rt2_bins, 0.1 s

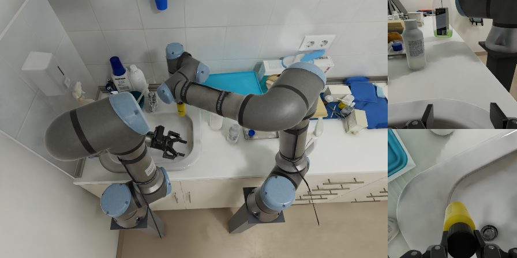R 504 65 162, 0 0 -100, -90 44 0, 33. L 268 50 68, -16 -93 -34, -99 17 0, 69. Camera -195 12 1015, 52 -1 -85, -4 -100 -1

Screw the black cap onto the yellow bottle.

0 131 131 128 128 128 125 255 128 128 128 128 128 128 52
